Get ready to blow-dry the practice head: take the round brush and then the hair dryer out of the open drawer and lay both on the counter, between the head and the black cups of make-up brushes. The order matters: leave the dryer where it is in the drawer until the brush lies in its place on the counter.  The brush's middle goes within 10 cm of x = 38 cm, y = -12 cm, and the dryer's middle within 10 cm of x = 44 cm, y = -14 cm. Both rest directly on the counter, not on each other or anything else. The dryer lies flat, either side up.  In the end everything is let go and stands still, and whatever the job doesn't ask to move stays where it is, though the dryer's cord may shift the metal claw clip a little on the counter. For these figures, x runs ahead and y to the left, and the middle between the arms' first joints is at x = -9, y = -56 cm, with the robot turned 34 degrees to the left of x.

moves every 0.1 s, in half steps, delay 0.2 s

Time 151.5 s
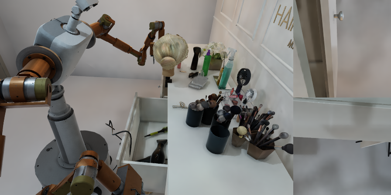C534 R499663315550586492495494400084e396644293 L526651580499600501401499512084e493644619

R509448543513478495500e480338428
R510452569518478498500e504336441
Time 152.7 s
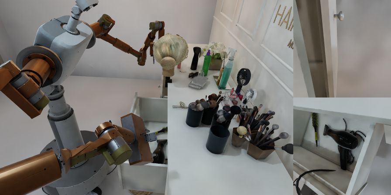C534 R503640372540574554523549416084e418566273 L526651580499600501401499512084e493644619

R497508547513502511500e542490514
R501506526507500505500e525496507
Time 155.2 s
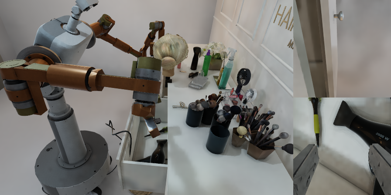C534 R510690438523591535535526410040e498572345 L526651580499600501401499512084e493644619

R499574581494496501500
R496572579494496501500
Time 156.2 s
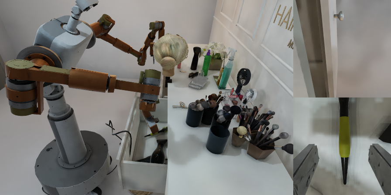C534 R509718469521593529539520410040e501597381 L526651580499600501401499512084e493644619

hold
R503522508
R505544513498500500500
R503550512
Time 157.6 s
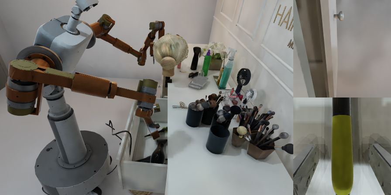C534 R511733472521594528538519410040e497610387 L526651580499600501401499512084e493644619

R500500500500500500460
R500500500500500500481
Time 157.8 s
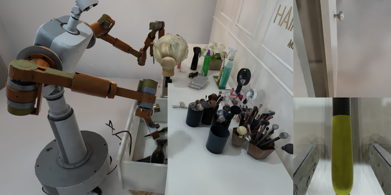C534 R511733472521594528538519410029e497610387 L526651580499600501401499512084e493644619

R500500500500500500486
R500500500500500500486
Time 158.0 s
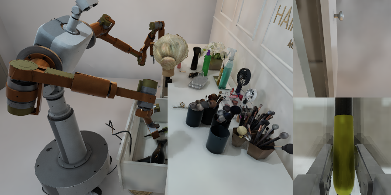C534 R511733472521593529539519410015e497610387 L526651580499600501401499512084e493644619

R500500500500500500486
hold
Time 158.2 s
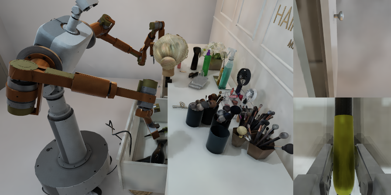C534 R511733472521593529539519410015e497609386 L526651580499600501401499512084e493644619

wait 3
R499474494500494504490
R497448490503488508490
R493422487503484510490
R490404485503482512490
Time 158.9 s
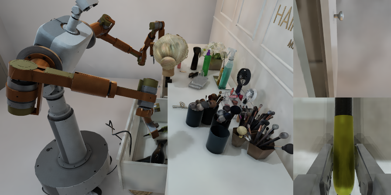C534 R510730471518594529542520411015e498607385 L526651580499600501401499512084e493644619

R484392486505480513490
R480388486505480513490
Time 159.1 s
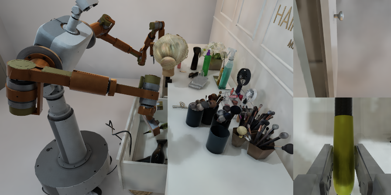C534 R509721470511594532547523415015e500601380 L526651580499600501401499512084e493644619

R477388488503482512490
R471388489503482512490
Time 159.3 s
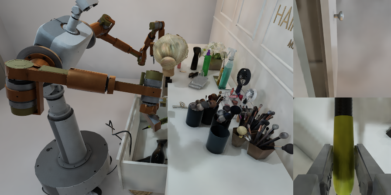C534 R506709468504594534552527419015e502593374 L526651580499600501401499512084e493644619

R467390493505484510490
R463392496507488507490
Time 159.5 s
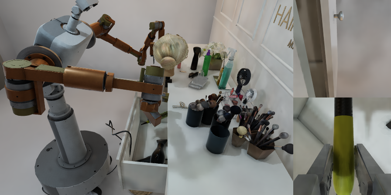C534 R503697467497594535557531424015e502587368 L526651580499600501401499512084e493644619

R464394504508494503490
R467394512510500501490
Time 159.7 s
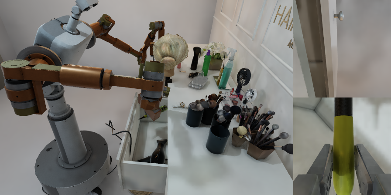C534 R499685467491593537560534428015e502581364 L526651580499600501401499512084e493644619

R484404516512506499490
R500416518512512497490
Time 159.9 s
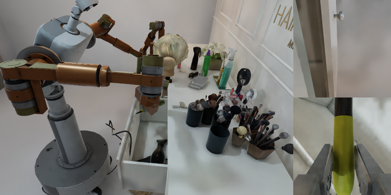C534 R495674467490591540560537430015e502575361 L526651580499600501401499512084e493644619

R518436520510516497490
R534452520510518497490
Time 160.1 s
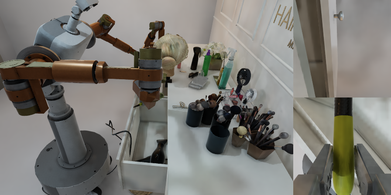C534 R493664469491589544558540429015e501569359 L526651580499600501401499512084e493644619

R561468522510526497490
R581480525508530499490
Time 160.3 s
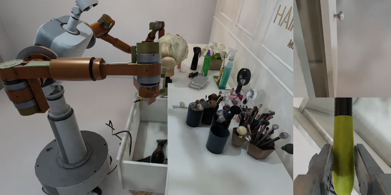C534 R495658472495588548554543427015e500565357 L526651580499600501401499512084e493644619

R598494530508532501490
R608502533508536501490
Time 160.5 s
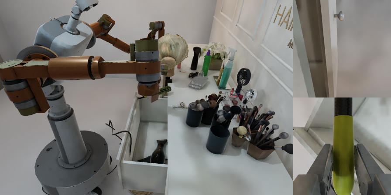C534 R503655474501586551545545423015e500564357 L526651580499600501401499512084e493644619

R600506535506534501490e505506542
R593508538504530502490
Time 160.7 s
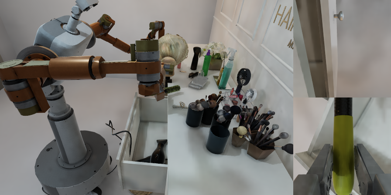C534 R515654477508584553534548419015e500565359 L526651580499600501401499512084e493644619

R575506540502526502490
R561502540502522502490
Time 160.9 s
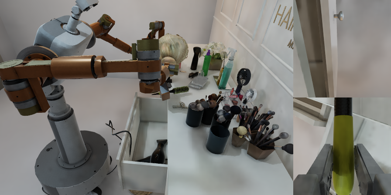C534 R526655481514583553523549416015e501565364 L526651580499600501401499512084e493644619

R544498537502516500490
R530498537502514500490
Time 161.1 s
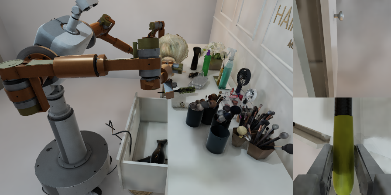C534 R534655485519583552515550415015e501566369 L526651580499600501401499512084e493644619

R521504528500508500490
R516512520500504500490
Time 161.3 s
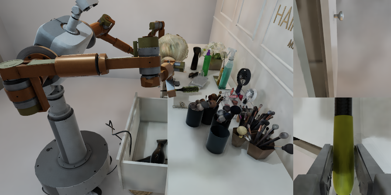C534 R538655489522583552509551414015e502567374 L526651580499600501401499512084e493644619

R509518513
R505520506
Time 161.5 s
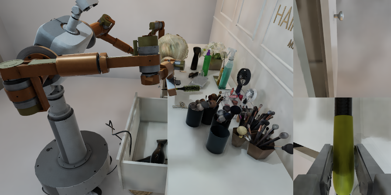C534 R541656492524583551507551414015e502568377 L526651580499600501401499512084e493644619

R502518502
R500516500
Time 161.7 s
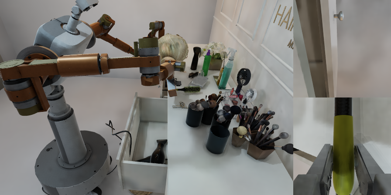C534 R541658493524583551506551414015e502569379 L526651580499600501401499512084e493644619

R500510500
hold
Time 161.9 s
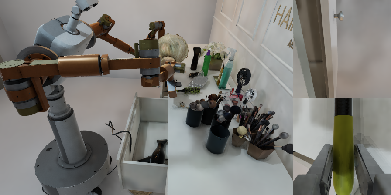C534 R542660493524583551506551414015e502571379 L526651580499600501401499512084e493644619

hold
hold
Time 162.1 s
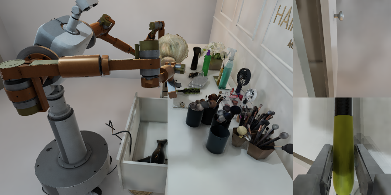C534 R542660493524583551506551414015e502571379 L526651580499600501401499512084e493644619

R500500500500500500540
R500500500500500500540
R500500500500500500536
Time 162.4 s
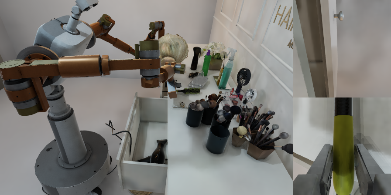C534 R542660493524583551506551414022e502571379 L526651580499600501401499512084e493644619

R500500500500500500513
hold
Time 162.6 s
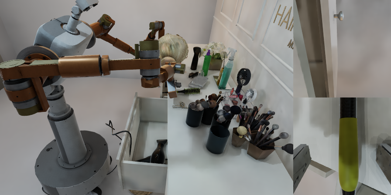C534 R542660494524582552506552415058e502571379 L526651580499600501401499512084e493644619

hold
hold
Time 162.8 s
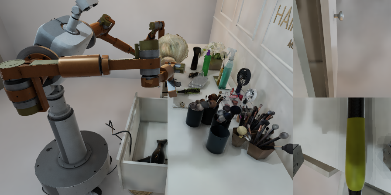C534 R542659494524582553507553415065e502571380 L526651580499600501401499512084e493644619

hold
R497480488
R494458479
R491464477
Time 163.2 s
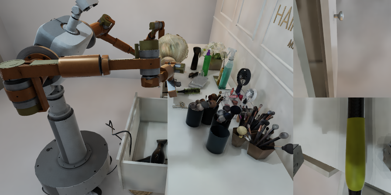C534 R541659494524582552507552415065e502570379 L526651580499600501401499512084e493644619

R488476479
R471500475496500500500
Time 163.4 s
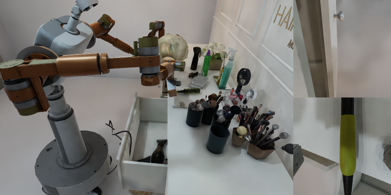C534 R540655491524582551507551415065e502568377 L526651580499600501401499512084e493644619

R456522469492500501500
R437526457492500499500
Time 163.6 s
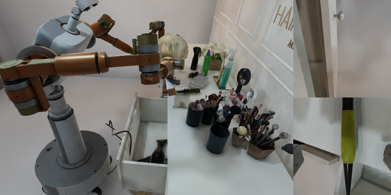C534 R538654489523583551506551414065e501565374 L526651580499600501401499512084e493644619

R422528446492500499500
R424532434490498499500
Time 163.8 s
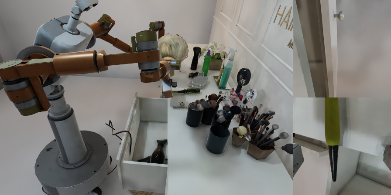C534 R532657485523584548506548413065e501562373 L526651580499600501401499512084e493644619

R427538423488498497500
R439548418488498499500
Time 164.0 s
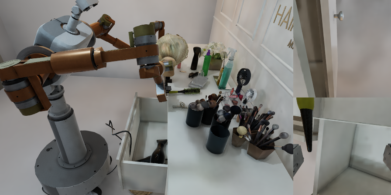C534 R523660478523586545506545411065e500558371 L526651580499600501401499512084e493644619

R451554415488498499500
R461562414490498501500
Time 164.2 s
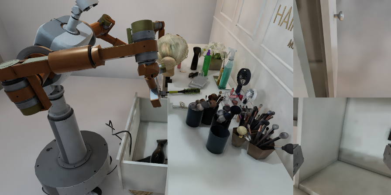C534 R516665470524588542507541409065e499555368 L526651580499600501401499512084e493644619

R466568413490496501500
R470572413490498501500
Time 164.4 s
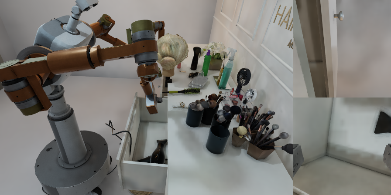C534 R511671460523589538507537408065e499555365 L526651580499600501401499512084e493644619

R475574414490498503500
R476576412490498503500
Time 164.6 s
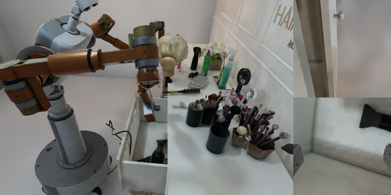C534 R508678451523591535508534406065e500558361 L526651580499600501401499512084e493644619

R479576414490496503500
R479574418490496503500
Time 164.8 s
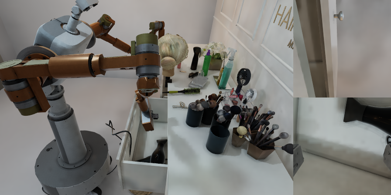C534 R505686441522592532509530405065e500562357 L526651580499600501401499512084e493644619

R481570420492498501500
R484562429492498501500
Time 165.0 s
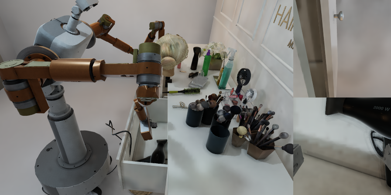C534 R503695432520594528510527404065e500566353 L526651580499600501401499512084e493644619

R485554439492498503500
R489542453
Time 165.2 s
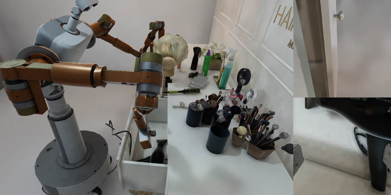C534 R501702424520595526511524403065e500571349 L526651580499600501401499512084e493644619

R492532463496500502500
R496518480
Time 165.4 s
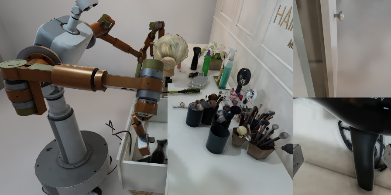C534 R500707418519595524511522403065e499574347 L526651580499600501401499512084e493644619

R498504496
hold
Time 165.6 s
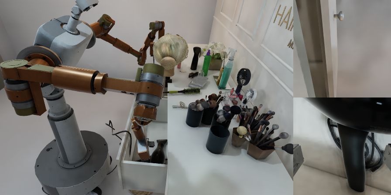C534 R499710414518596522511521403065e499575345 L526651580499600501401499512084e493644619

hold
hold
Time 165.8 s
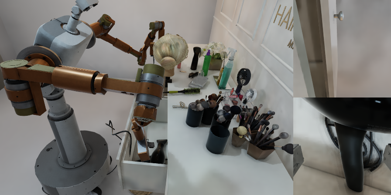C534 R499711414518596522511520403065e499576345 L526651580499600501401499512084e493644619

R502522502
R504542504
R502556502
R498562502
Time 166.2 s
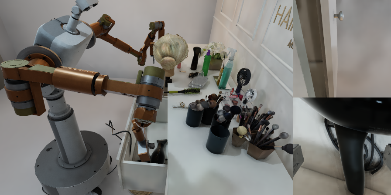C534 R499713414518596522511520403065e499579345 L526651580499600501401499512084e493644619

R498554500
R498544500
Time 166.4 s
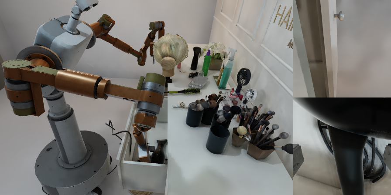C534 R500720414518596522511520403065e499584346 L526651580499600501401499512084e493644619

R498534500
R498526500
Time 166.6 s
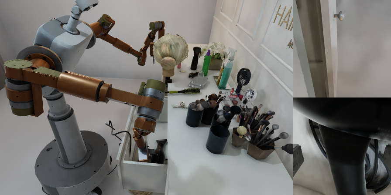C534 R500725414518596522511520403065e499589347 L526651580499600501401499512084e493644619

R498522500
R498520500
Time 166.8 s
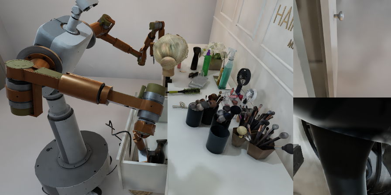C534 R500729414518596522511520403065e499592347 L526651580499600501401499512084e493644619

R500512500
hold
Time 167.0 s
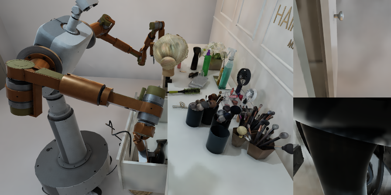C534 R500731414518596522511520403065e499594348 L526651580499600501401499512084e493644619

hold
hold
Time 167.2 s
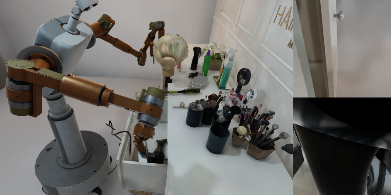C534 R500732414518596522510520403065e499595348 L526651580499600501401499512084e493644619

R500500500500500498460
R500500500500502498460
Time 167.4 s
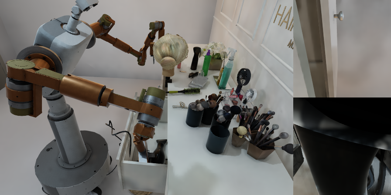C534 R500732414518596522510520403065e499595348 L526651580499600501401499512084e493644619

R500500500500502500460
R500500500500500500460
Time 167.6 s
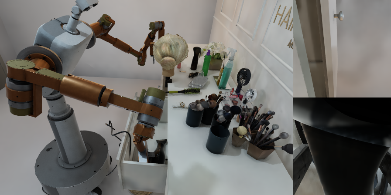C534 R500732415519596522511521403051e499595348 L526651580499600501401499512084e493644619

R500498500500500500460
R500500500
